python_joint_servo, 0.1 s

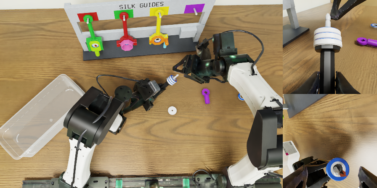R joints 5 103 70 -35 -38 24, 390 -116 123, 25 64 -73, -14 -72 -68, 57. L joints -29 126 37 77 31 8, 351 -45 57, 48 -86 -20, -87 -49 -2, 15. Camera 43 39 904, 32 -1 -95, -2 -100 0
right.servo_j([0.080, 1.798, 1.227, -0.605, -0.665, 0.420])
right.gripper.move(0.057)
left.servo_j([-0.514, 2.195, 0.640, 1.346, 0.541, 0.131])
left.gripper.move(0.015)

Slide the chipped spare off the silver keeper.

right.servo_j([0.108, 1.798, 1.146, -0.511, -0.658, 0.471])
right.gripper.move(0.058)
left.gripper.move(0.000)
